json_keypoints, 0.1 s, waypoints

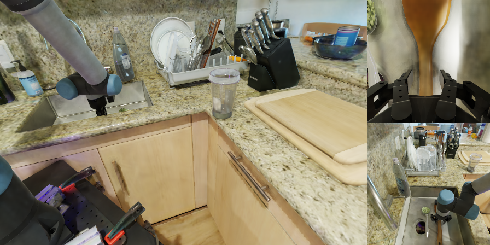R 431 384 29, 1 0 -100, -62 -79 0, 44. Camera 64 -405 509, 66 52 -54, 59 -81 -6
{"arm": {"points": [430.6, 384.0, 149.3, 450.9, 408.8, 29.3, 411.6, 358.4, 29.3]}}

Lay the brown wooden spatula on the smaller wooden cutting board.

{"arm": {"points": [431.5, 384.1, 141.8, 439.0, 393.2, 21.8, 424.0, 374.2, 21.8]}}
